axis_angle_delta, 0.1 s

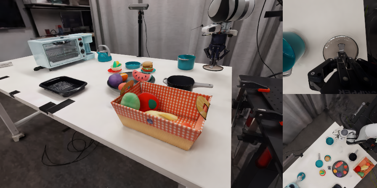R 314 -363 70, -2 1 -100, -92 38 2, 11. Camera 397 520 322, 35 -80 -49, -92 -38 -3

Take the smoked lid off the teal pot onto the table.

position: 0.4 -0.6 -2.3; rotation: -0.89 -0.46 0.04 1.1; gripper: 0.0
